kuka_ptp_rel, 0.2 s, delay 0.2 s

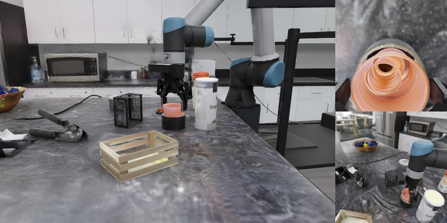R joints -172 -76 118 -131 -90 -15, 472 198 74, 0 0 -100, 39 -92 0, 85. Camera 860 991 276, -40 -88 -24, -91 42 0

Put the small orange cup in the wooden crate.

PTP_REL {A1 0.07, A2 -0.84, A3 -0.76, A4 1.60, A5 0.00, A6 0.07}
GRIP(85.0)
